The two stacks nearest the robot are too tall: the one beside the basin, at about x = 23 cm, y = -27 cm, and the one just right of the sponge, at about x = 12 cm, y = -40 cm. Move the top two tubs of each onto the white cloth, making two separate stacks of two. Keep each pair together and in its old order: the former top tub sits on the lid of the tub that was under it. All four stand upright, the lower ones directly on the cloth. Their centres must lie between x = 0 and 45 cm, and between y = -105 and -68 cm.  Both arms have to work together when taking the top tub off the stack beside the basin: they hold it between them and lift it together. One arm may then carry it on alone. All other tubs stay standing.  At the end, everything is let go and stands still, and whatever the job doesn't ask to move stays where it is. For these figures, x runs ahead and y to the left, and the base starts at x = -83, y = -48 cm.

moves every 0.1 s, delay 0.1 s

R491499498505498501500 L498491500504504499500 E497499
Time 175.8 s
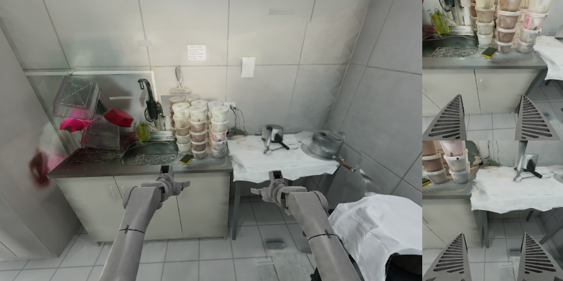C530 R565665408500565576600498502119e554604259 L453658411503562578600497499119e438603262 E500530

R482497495511497502500 L495481500507507498500
R472495490512496502500 L491476499509509497500
R466491487512496503500 L492474499510510497500
R473490490510497502500 L492480498508508498500
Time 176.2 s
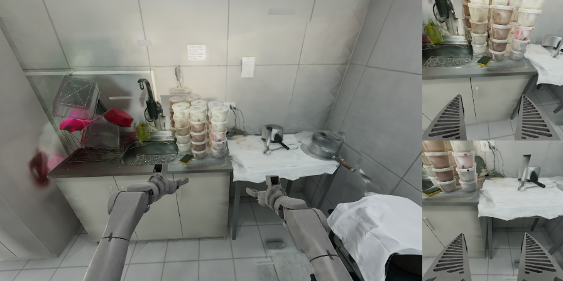C530 R555661406494552586600500507119e553605249 L451648412515552584599493486119e430602257 E500530

R469483487509497502500 L492477498509509497500
R459472486510497501500 L492470499511511496500
R454468485511496502500 L490469498512512497500
R455468485511496502500 L490469498512513497500
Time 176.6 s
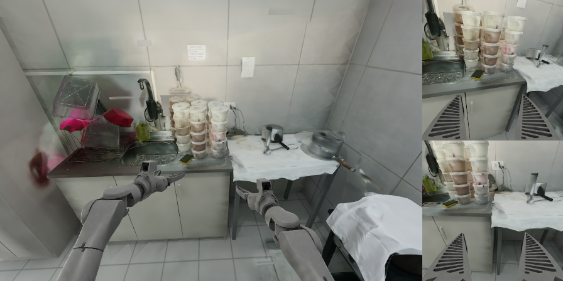C530 R539650402489538592599501512119e549604238 L448636411531538587595492470119e421599252 E500530

R457469485511497502500 L489469498512513497500
R456468485511497502500 L489468499512512496500
R456468485511497502500 L490465500513512496500
R456467485511496502500 L489464501513512496500
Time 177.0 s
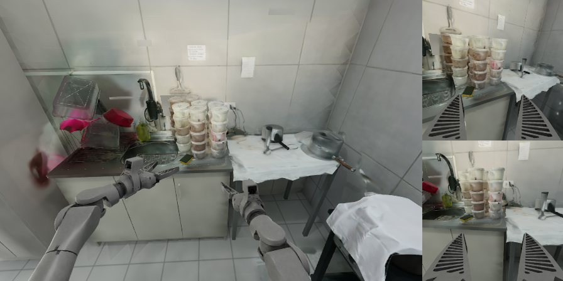C530 R520636396483523596599501517119e546602229 L445624410549521585587493452119e413595254 E500530

R456469485511496502500 L489464501513512496500
R456469485511497501500 L488463502513512496500
R466476488508497501500 L490471503510508497500
R478485492505498501500 L492480504507504499500
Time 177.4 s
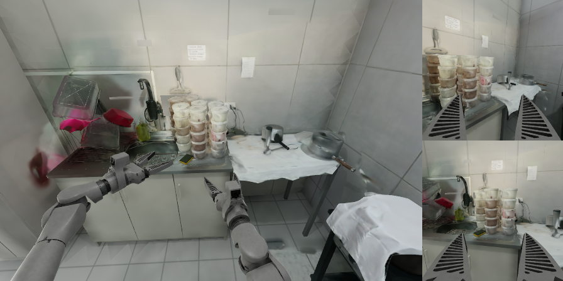C530 R503624390478508597597500522119e544601225 L442612410563505578578498437119e408591261 E500530

R484489495504499501500 L496486502504503499500
R486491496503499501500 L497488501503503499500
R490492497503499500500 L498490501503502499500
R493494498 L498492501
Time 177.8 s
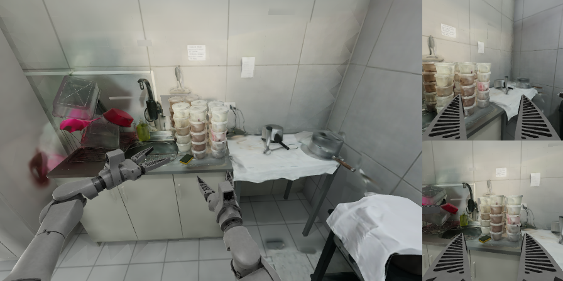C530 R498620388476503597597500524119e543601224 L441608410566502575575500434119e407589265 E500530

R494495498 L499495501e493494502
R494495498502499500500e505502501 L499496500e492493501
R494495498e505502502 L496500500
R496497499
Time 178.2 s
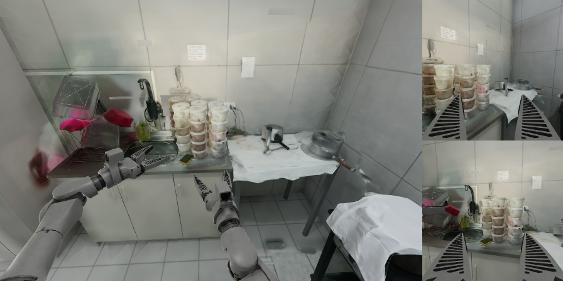C530 R496618388475501597597500525119e543601224 L441607410566501575575500434119e405587266 E500530

R496496499
R496496499501500501500
R495496499
R496497500
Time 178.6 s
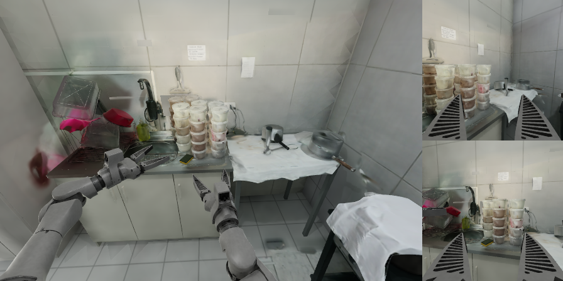C530 R494618387475501597597500525119e544601224 L440607410566501575575500434119e405587266 E500530

R498498500 Le495495501
Le495495501
L497500499
hold
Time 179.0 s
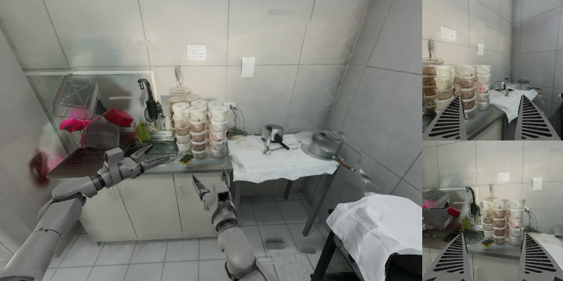C530 R494617387475501597597500525119e543601224 L440607410566500575575500434119e404586266 E500530

hold
hold
hold
hold
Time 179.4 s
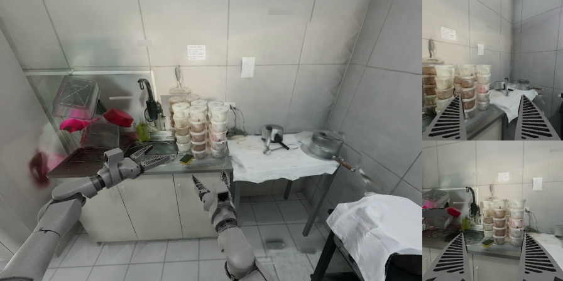C530 R494617387475500597597500525119e543601224 L440607410566500575575500434119e404586266 E500530

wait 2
B505500500
B510501500
B515501500
B519502500
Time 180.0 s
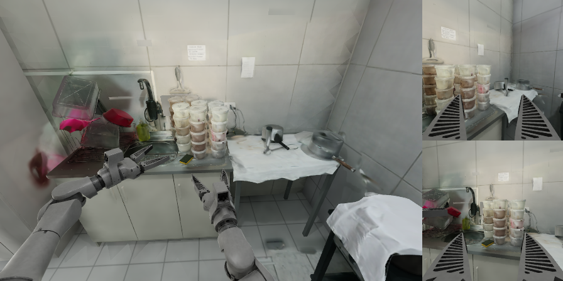C530 R494617388475500597597500525119e543601225 L440607411566500575575500434119e404586267 E500530

B520502501
B521503501
B521503500
B522503500
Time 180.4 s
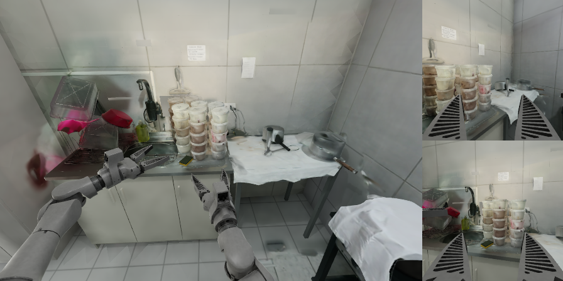C530 R495616390475500597597500525119e544600227 L442606413566500575575500434119e405585269 E500530

B522503501
B522503501
B522504500
B522504500
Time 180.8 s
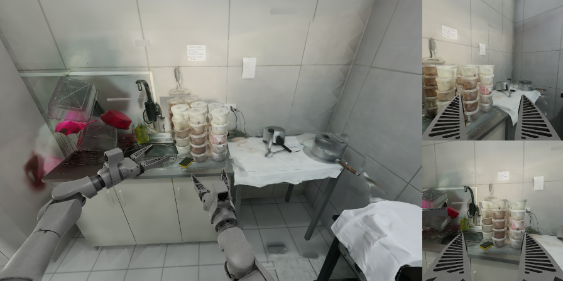C530 R500617388476500597597500524119e548601225 L446607412566500575575500434119e409586267 E500530

B522504501
B522504501
B521503501
B521503501
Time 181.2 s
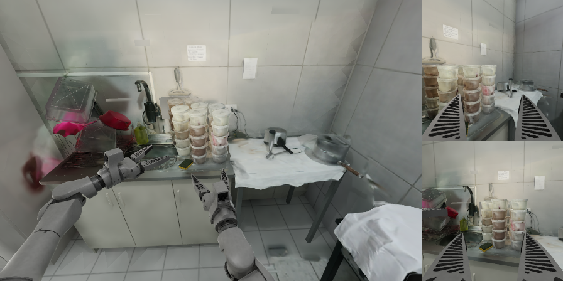C530 R492619390475500597597500525119e542603227 L439609413566500575575500434119e402588269 E500530

B521503501
B521504501
B522504501
B522504500
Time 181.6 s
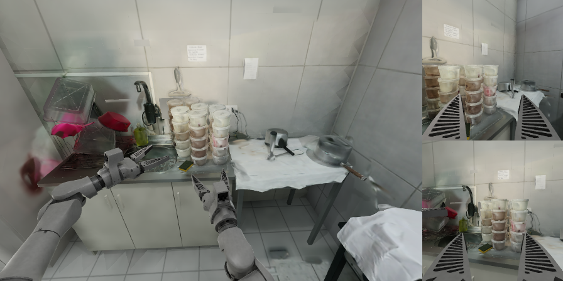C530 R493617391477500597597500523119e540600227 L440607415567500574574500433119e402586271 E500530

B522504500
B522503501
B522503501
B522503501
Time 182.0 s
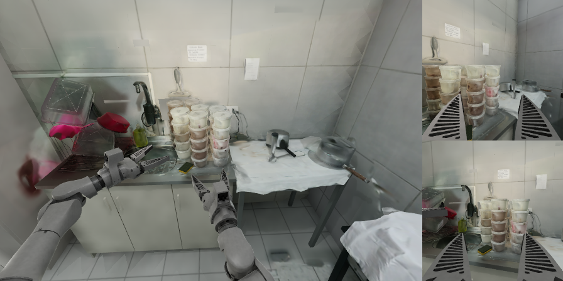C530 R494619390477500597597500523119e541602226 L441608414567500574574500433119e402587270 E500530

B522503501
B522504501
B522504501
B521504501
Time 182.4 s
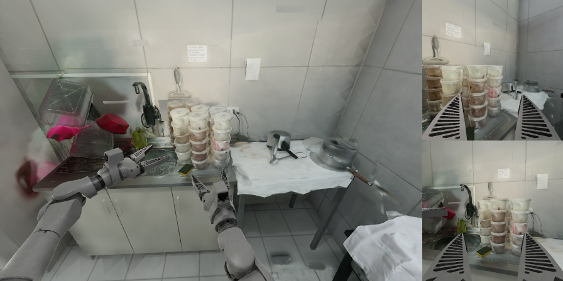C529 R496615391476500597597500524119e544598228 L443604414566500575575500434119e405584270 E500530

B521504500
B521503500
B521503501
B522503501
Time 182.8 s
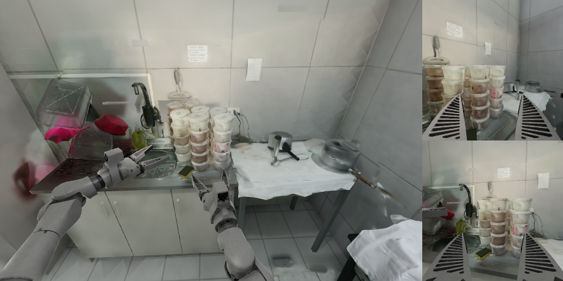C530 R493618388477500597597500523119e539601225 L440607412567500574574500433119e400587269 E500530

B522504501
B522504501
B522504500
B522504501
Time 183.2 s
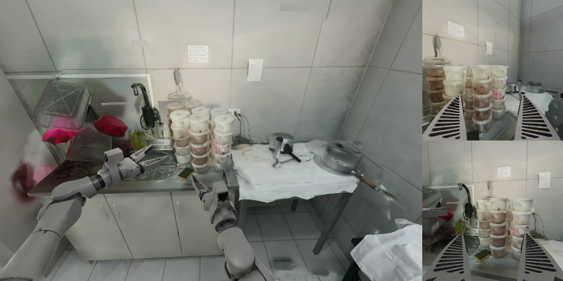C530 R494620390476500597597500524119e542603226 L441609413566500575575500434119e403589269 E500530

B522503501
B522503501
B522503501
B522503501
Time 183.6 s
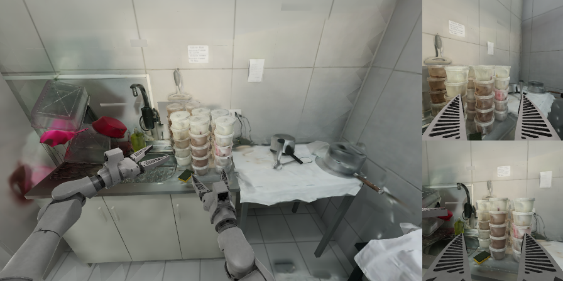C530 R493617389477500597597500523119e540601226 L440607413567500574574500433119e401586269 E500530

B522504500
B522504500
B521504501
B521504501
